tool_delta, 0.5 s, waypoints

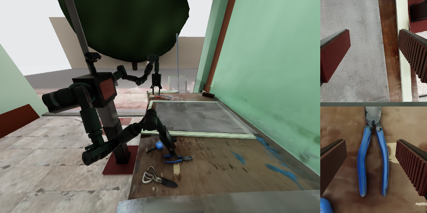R 107 590 388, 43 90 0, 2 -1 -100, 61. L -44 380 941, -4 99 -16, -98 0 20, 60. Camera 674, 0 50 87, 100 0 0

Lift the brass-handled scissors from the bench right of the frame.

R452553483496492513502 L501498500501500500501
